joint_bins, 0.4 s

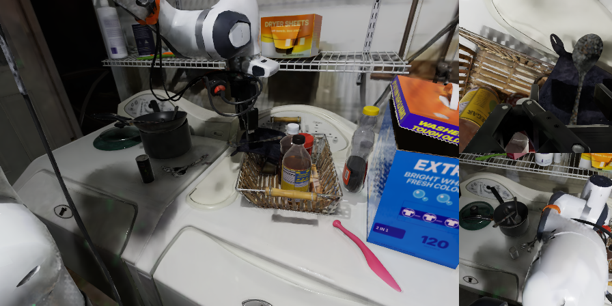R joints -7 1 -2 -121 -1 125 39, 551 -89 155, 3 -1 -100, 73 68 1, 60. Camera -18 -371 463, 74 45 -51, 49 -87 -6

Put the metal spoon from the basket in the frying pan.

128 129 128 130 128 127 129 179
